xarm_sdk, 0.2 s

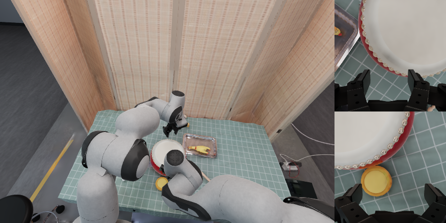R 294 11 153, 15 -1 -99, -39 -92 -5, 85. L 559 22 187, -9 5 -99, -52 85 9, 52. Camera -51 50 1059, 68 1 -73, 5 -100 4
right.set_servo_cartesian([294.4, 11.1, 153.0, -177.1, -8.1, -23.4])
right.set_gripper_position(850)
left.set_servo_cartesian([559.2, 21.6, 186.8, 174.9, -3.2, -148.5])
left.set_gripper_position(521)

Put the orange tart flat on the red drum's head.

right.set_servo_cartesian([292.4, 36.8, 128.1, -177.8, -9.5, -15.8])
left.set_servo_cartesian([556.8, 56.5, 186.8, 174.8, -4.8, -155.0])
left.set_gripper_position(522)
